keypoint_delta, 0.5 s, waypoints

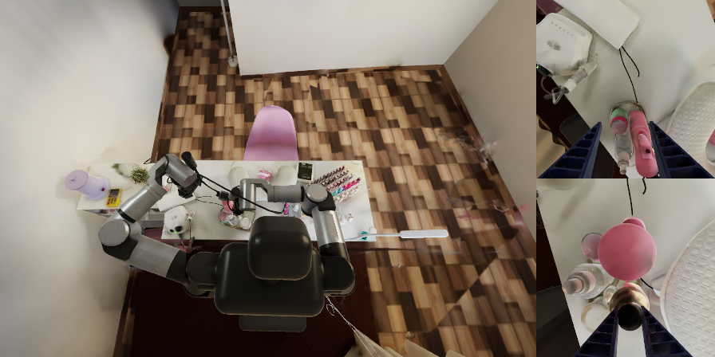R -167 1064 287, -35 93 10, 27 0 96, 25. L -357 956 334, -14 98 10, 51 -1 86, 55. Camera 1234, -1 92 38, 100 1 0

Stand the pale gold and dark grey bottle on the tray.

R496510498503500512497500489 L500500500502500504498500496
